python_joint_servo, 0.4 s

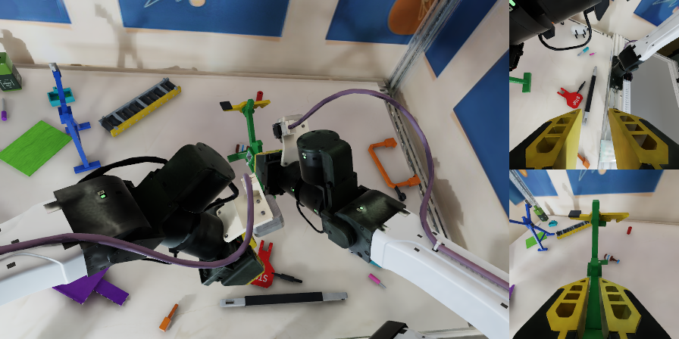R joints 32 72 47 -5 5 14, 348 -113 185, 77 37 -51, 34 -93 -16, 10. L joints -58 86 74 -38 26 5, 151 -72 211, -7 -72 -69, -94 -19 30, 33. Camera -1 -2 699, 53 -14 -84, -8 -99 12
right.servo_j([0.553, 1.259, 0.813, -0.084, 0.086, 0.247])
right.gripper.move(0.010)
left.servo_j([-1.006, 1.496, 1.288, -0.661, 0.460, 0.091])
left.gripper.move(0.033)

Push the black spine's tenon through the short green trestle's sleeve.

right.servo_j([0.557, 1.268, 0.816, -0.052, 0.092, 0.262])
right.gripper.move(0.000)
left.servo_j([-1.069, 1.525, 1.090, -0.339, 0.363, 0.203])
